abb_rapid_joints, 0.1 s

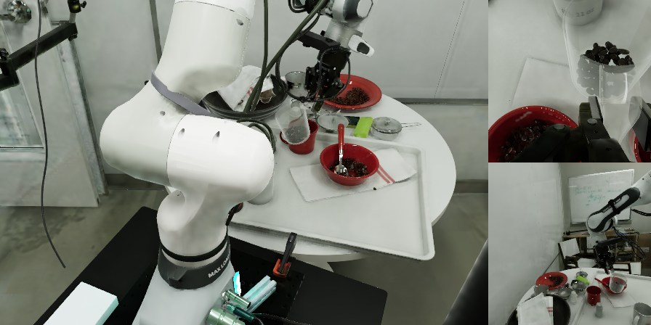R joints 4 36 -14 -91 16 99 23, 572 -37 211, -41 19 -89, 59 80 -9, 25. Camera -423 -278 812, 72 32 -62, 40 -91 0
MoveAbsJ [3.9,36.4,-13.8,-90.9,16.1,99.5,22.6], vmax, fine, tool0;
g_MoveTo 24.9;

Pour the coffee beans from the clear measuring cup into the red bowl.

MoveAbsJ [4.6,29.2,-18.3,-100.8,13.1,112.5,25.5], vmax, fine, tool0;
g_MoveTo 0.0;
